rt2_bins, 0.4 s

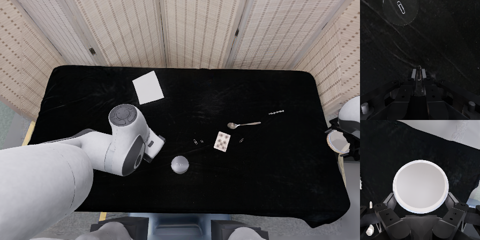R 358 -542 205, 0 0 -100, -95 -32 0, 81. L 337 140 102, 0 -1 -100, -85 53 -1, 7. Camera 133 -9 861, 41 2 -91, 4 -100 -1

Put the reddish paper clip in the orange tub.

0 128 128 128 128 128 128 129 118 85 128 128 128 128 255
